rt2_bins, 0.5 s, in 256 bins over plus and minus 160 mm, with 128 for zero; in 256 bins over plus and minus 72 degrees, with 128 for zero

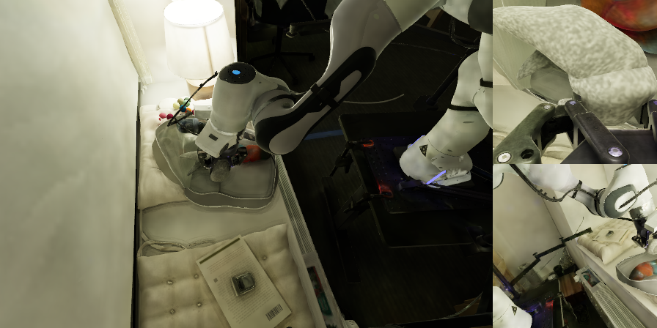R 693 32 119, 19 3 -98, -97 -14 -19, 50. Camera 632 432 756, -3 -55 -84, -100 5 0

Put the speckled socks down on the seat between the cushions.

0 139 150 163 128 128 132 225
